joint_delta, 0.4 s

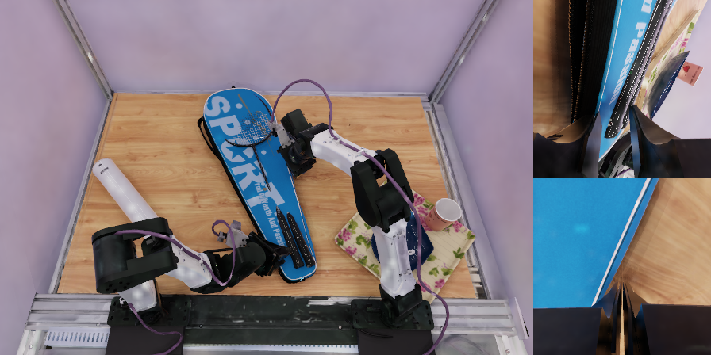R joints 29 126 95 -38 -2 -5, 409 -74 25, 29 20 -94, 56 -83 0, 0. L joints -72 95 20 37 -23 -107, 151 -32 37, 61 -57 -55, 42 -36 83, 23. Camera -162 14 982, 50 0 -86, 1 -100 1

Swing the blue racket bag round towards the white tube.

R499500503499500500500 L503494493510504519488
